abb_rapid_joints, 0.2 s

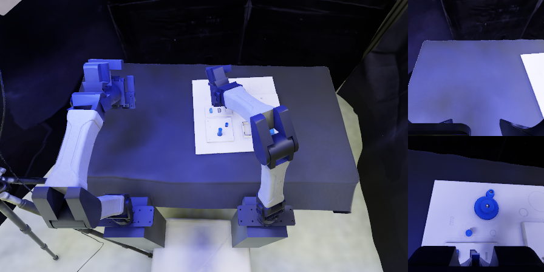R joints 24 110 80 -23 16 13, 440 -99 76, 65 -2 -76, 7 -99 8, 10. L joints 0 73 72 -41 0 1, 340 247 227, 74 0 -67, -2 -100 -2, 73. Camera -162 -27 917, 47 0 -88, -1 -100 0
T_ROB_R: MoveAbsJ [23.9,109.8,80.0,-22.7,15.9,12.7], vmax, fine, tool0;
T_ROB_R: g_MoveTo 9.5;
T_ROB_L: MoveAbsJ [-0.4,72.9,72.2,-41.4,0.0,1.0], vmax, fine, tool0;
T_ROB_L: g_MoveTo 73.5;

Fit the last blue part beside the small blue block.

T_ROB_R: MoveAbsJ [24.5,112.4,79.0,-21.1,17.4,13.6], vmax, fine, tool0;
T_ROB_R: g_MoveTo 0.0;
